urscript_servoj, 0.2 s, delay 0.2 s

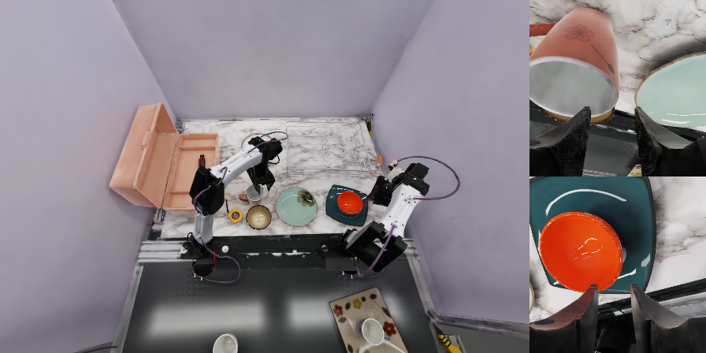R joints -43 64 57 -65 -17 -15, 174 -405 146, 42 2 -91, -38 -90 -20, 28. L joints -43 113 101 -81 1 -65, 238 49 119, -4 4 -100, 38 -92 -6, 41. Camera -167 41 950, 49 0 -87, -1 -100 0
servoj([-0.7524, 1.1118, 1.0008, -1.1330, -0.3040, -0.2594]) # right
rq_move(176) # right
servoj([-0.7531, 1.9696, 1.7560, -1.4100, 0.0155, -1.1268]) # left
rq_move(139) # left

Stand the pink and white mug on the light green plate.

rq_move(175) # right
servoj([-0.7550, 1.9497, 1.6508, -1.2921, 0.0098, -1.1216]) # left
rq_move(136) # left
